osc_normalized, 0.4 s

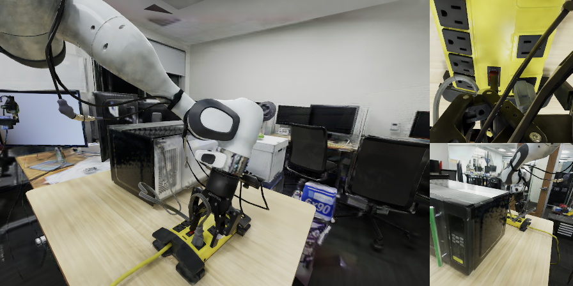R 508 -307 56, -35 10 -93, -5 -99 -9, 66. Camera 224 -530 380, 79 57 -24, 59 -80 5

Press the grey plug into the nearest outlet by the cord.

[0.000, 0.000, -0.072, 0.000, 0.000, 0.000, -0.49]
